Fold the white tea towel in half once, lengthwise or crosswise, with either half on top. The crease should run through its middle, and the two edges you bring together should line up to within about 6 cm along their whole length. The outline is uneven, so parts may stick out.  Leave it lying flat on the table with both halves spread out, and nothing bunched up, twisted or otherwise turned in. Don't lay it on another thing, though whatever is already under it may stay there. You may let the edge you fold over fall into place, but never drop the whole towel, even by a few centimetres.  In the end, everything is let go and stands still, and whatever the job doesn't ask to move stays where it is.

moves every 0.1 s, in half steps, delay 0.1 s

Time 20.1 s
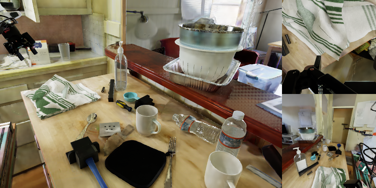C527 R367574478542590507411540520089e356463366

hold
hold
hold
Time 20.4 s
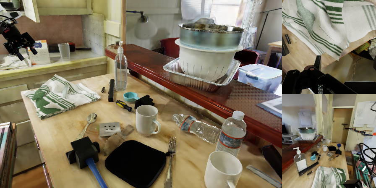C527 R367574478542590507411540520089e356463366

done
